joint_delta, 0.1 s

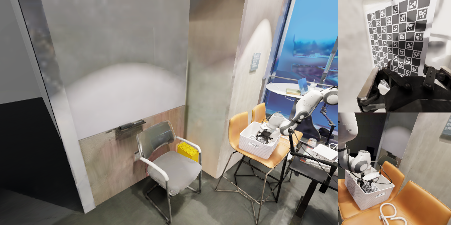R joints 11 42 1 -115 -19 170 -66, 625 157 1, 24 2 -97, -96 -11 -24, 82. Camera 144 1766 990, 69 -58 -42, -64 -76 0

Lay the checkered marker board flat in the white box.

R503508495491498517506499
